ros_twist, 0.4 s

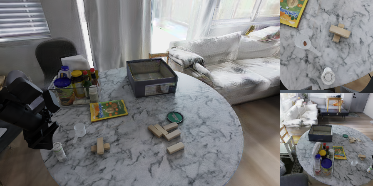R 247 -49 120, 47 -16 -87, -33 -94 -1, 59. Camera 148 -518 583, 67 47 -58, 58 -81 1

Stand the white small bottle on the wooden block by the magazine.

twist: {linear: {x: 0.000, y: -0.001, z: -0.001}, angular: {x: 0.00, y: 0.00, z: 0.00}}
gripper: {position: 0.060}
